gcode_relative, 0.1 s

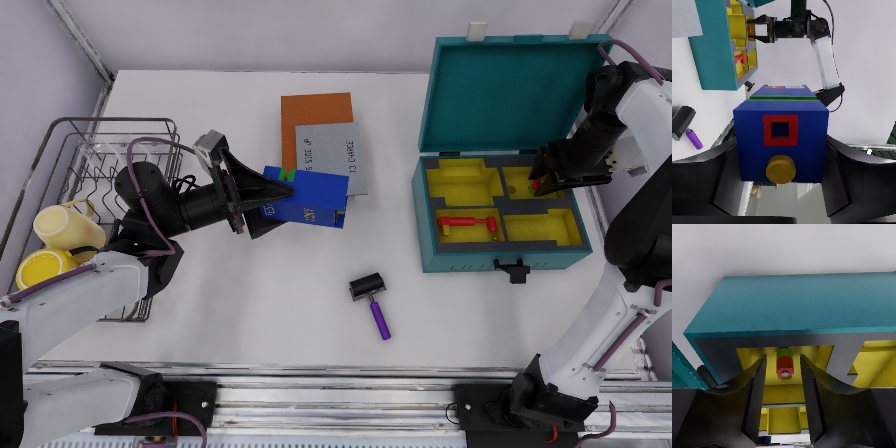R 391 -392 84, -2 -10 -100, -100 -2 3, 34. L 274 75 224, 39 -92 -4, 3 -3 100, 60. Camera -1 0 728, 43 0 -90, 1 -100 0

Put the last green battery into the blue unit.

T1 G91 G1 X-0.3 Y0.0 Z-0.5 A0.0 B0.0 C-0.2 S5.6
T2 G91 G1 X0.0 Y0.0 Z0.0 A0.0 B0.0 C0.0 S40.1
